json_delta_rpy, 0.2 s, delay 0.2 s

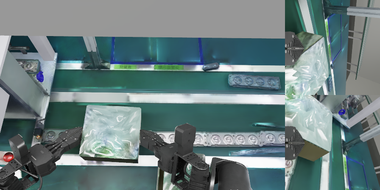R 379 -39 138, 59 58 -55, 40 -81 -42, 0. L 387 169 136, 70 -63 -35, -57 -78 26, 0. Camera 144 -40 960, 42 1 -91, 1 -100 0

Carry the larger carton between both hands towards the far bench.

{"right": {"position": {"x": 20.8, "y": -13.4, "z": -0.7}, "rotation": {"roll": -0.2, "pitch": 0.1, "yaw": 0.4}}, "left": {"position": {"x": 20.7, "y": -14.0, "z": -1.9}, "rotation": {"roll": 0.1, "pitch": -0.3, "yaw": 0.7}}}
